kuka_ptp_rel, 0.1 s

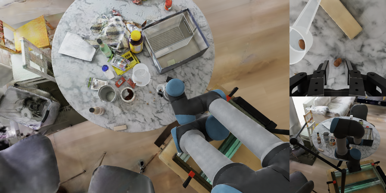R joints -210 -104 158 -141 -91 40, 249 4 36, -6 1 -100, -94 -34 5, 26. Camera 283 179 966, 8 -10 -99, -77 -64 0

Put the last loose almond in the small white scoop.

PTP_REL {A1 -0.03, A2 0.89, A3 0.28, A4 -1.12, A5 0.00, A6 -0.03}
GRIP(26.0)
